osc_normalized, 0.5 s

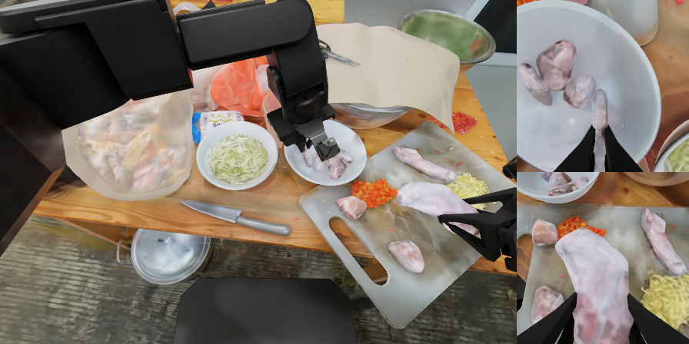R 347 -289 80, 54 35 -77, 55 -83 1, 43. L 495 -63 54, -6 -22 -97, -37 91 -18, 7. Base. Camera 218 25 429, 50 0 -87, 1 -100 0

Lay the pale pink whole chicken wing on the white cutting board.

[-0.106, -0.046, -0.151, 0.022, -0.027, -0.235, 0.36, -0.017, 0.006, 0.007, 0.022, -0.019, -0.033, 1.00, 0.000, 0.000, -0.002]
